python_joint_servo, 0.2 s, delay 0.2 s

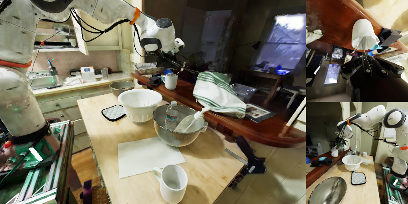R joints 22 23 -20 -96 57 143 -75, 778 120 288, 52 44 -73, -64 76 0, 7. Camera 282 -588 473, 40 79 -46, 90 -43 3
arm.servo_j([0.384, 0.400, -0.351, -1.679, 0.996, 2.501, -1.302])
arm.gripper.move(0.007)

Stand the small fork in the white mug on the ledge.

arm.servo_j([0.387, 0.399, -0.356, -1.676, 0.983, 2.494, -1.289])
arm.gripper.move(0.034)
